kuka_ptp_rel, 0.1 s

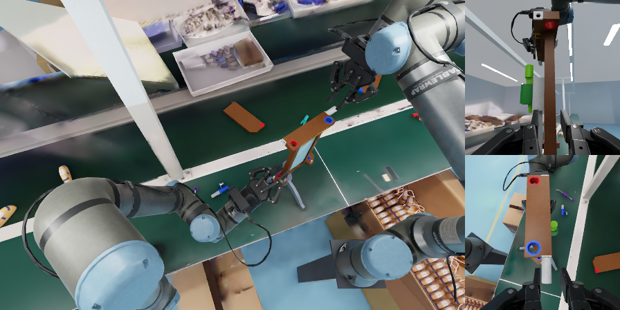R joints -65 -82 -83 -110 114 258, 374 -238 444, -24 36 -90, 82 57 1, 29. L joints -134 -100 -144 -91 -80 175, 255 -105 255, 52 -74 42, -82 -57 1, 32. Camera -80 39 1008, 46 1 -89, -1 -100 -2

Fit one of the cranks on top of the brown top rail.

R: PTP_REL {A1 -0.08, A2 -0.08, A3 0.25, A4 -0.16, A5 0.01, A6 -0.10}
R: GRIP(68.2)
L: PTP_REL {A1 0.13, A2 0.05, A3 -0.19, A4 0.11, A5 0.14, A6 -0.03}
L: GRIP(71.6)
